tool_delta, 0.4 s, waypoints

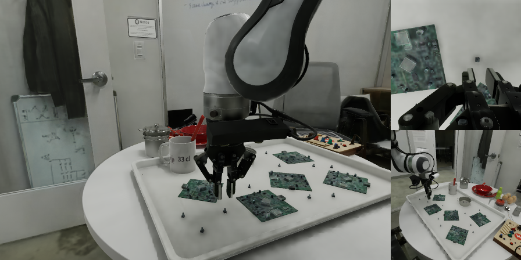R 58 255 446, 1 100 1, -98 1 -22, 18. Camera 305, 0 25 97, 100 2 0

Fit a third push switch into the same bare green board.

R501503521499502501499
